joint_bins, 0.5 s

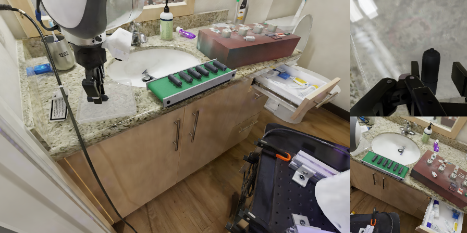R joints -9 36 13 -98 -6 137 -30, -41 693 27, -5 7 -100, -83 -56 1, 42. Camera -309 314 354, 65 30 -70, 45 -89 4

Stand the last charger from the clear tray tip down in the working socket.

129 128 127 128 129 128 128 123
